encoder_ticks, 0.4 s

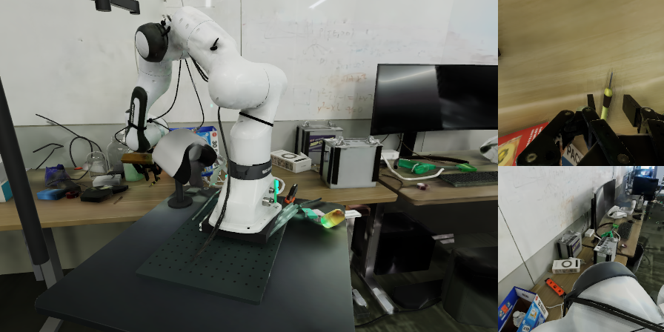R joints 72 54 -10 -101 -17 163 69, 322 585 37, 26 5 -97, -22 98 0, 42. Camera -705 -222 525, 90 29 -33, 31 -95 0
2870,2666,1930,896,1860,3908,2838,42

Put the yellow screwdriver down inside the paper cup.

2869,2707,1931,936,1865,3905,2848,42
